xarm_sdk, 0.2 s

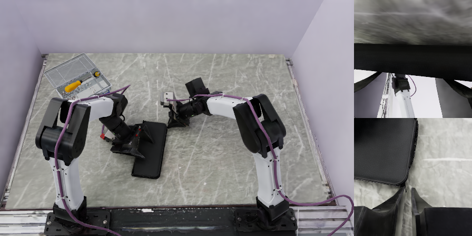R 366 8 19, -2 81 -59, 100 1 -2, 9. L 251 97 35, -29 -51 -81, 92 -40 -7, 69. Camera -167 25 960, 51 -4 -86, -2 -100 4
right.set_servo_cartesian([365.9, 7.8, 19.0, -178.4, -53.6, 89.4])
right.set_gripper_position(82)
left.set_servo_cartesian([250.9, 97.0, 35.3, -174.7, 35.8, 69.7])
left.set_gripper_position(670)

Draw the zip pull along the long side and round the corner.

right.set_servo_cartesian([377.3, 17.8, 24.4, -180.9, -56.0, 102.6])
right.set_gripper_position(0)
left.set_servo_cartesian([242.2, 110.9, 10.1, -170.7, 31.5, 71.7])
left.set_gripper_position(674)
